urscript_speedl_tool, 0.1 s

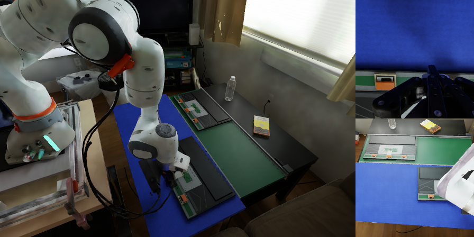R -44 788 450, -1 100 -1, -46 0 89, 0. Camera 856, 0 66 75, 100 0 0

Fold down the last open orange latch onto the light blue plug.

speedl(in_tool([0.003, 0.049, 0.022, 0.00, 0.00, 0.00]), a=5)
rq_move(254)
